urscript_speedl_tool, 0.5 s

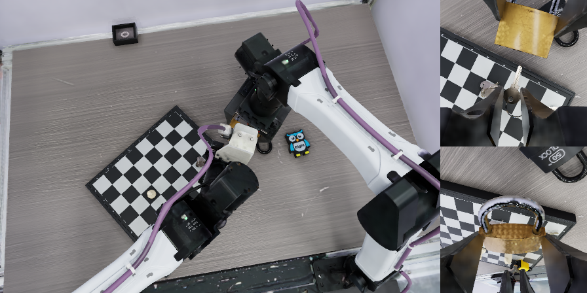R 56 638 219, -15 99 6, 82 16 -56, 66. L 8 622 140, 18 61 77, 94 12 -32, 18. Camera 755, 0 96 27, 100 0 0

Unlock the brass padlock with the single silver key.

speedl(in_tool([0.000, 0.000, 0.000, 0.00, 0.00, 0.00]), a=5) # right
rq_move(180) # right
speedl(in_tool([0.008, 0.005, 0.015, 0.01, -0.02, 0.00]), a=5) # left
rq_move(255) # left
